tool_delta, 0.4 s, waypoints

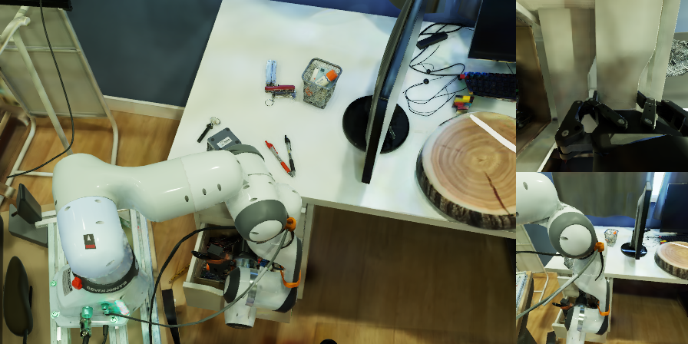R -24 1588 935, 8 -2 100, -1 -100 -2, 82. Camera 1476, 0 83 56, 100 0 0

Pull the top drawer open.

R514497410503502501460
